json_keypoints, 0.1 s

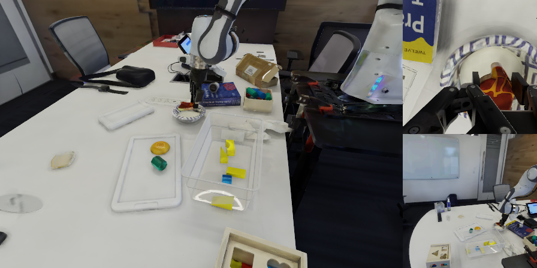R 620 -8 67, 12 6 -99, -46 89 0, 43. Camera 415 783 510, 17 -78 -60, -98 -21 0
{"arm": {"points": [604.9, -14.6, 185.7, 634.2, -35.5, 67.0, 605.0, 20.5, 66.7]}}

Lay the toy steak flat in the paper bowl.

{"arm": {"points": [603.7, -15.8, 175.1, 623.6, -19.2, 56.2, 612.6, 2.0, 56.2]}}
